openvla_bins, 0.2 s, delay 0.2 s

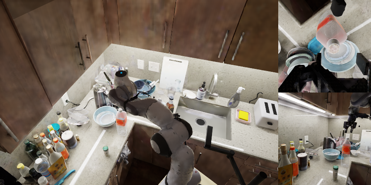R -141 96 1362, -10 63 77, -82 39 -42, 66. Camera 1356, 0 -73 -68

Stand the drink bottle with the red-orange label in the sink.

127 141 144 128 129 129 191
